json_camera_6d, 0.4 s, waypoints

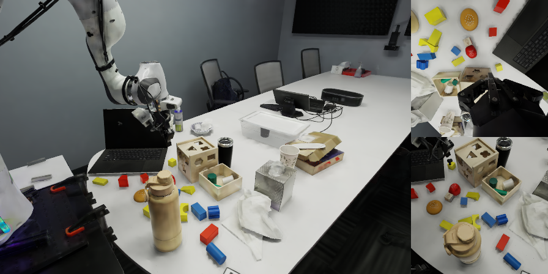R -159 29 991, 12 86 50, -55 -36 76, 0. Camera 630, -1 -90 -44
{"arm": {"position": [-0.159, 0.029, 0.991], "rotation": [-0.829, 0.363, -0.426, -0.546, -0.361, 0.756], "gripper": 0.000}}

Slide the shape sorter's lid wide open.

{"arm": {"position": [-0.054, -0.036, 1.024], "rotation": [-0.862, 0.234, -0.451, -0.508, -0.379, 0.774], "gripper": 0.000}}
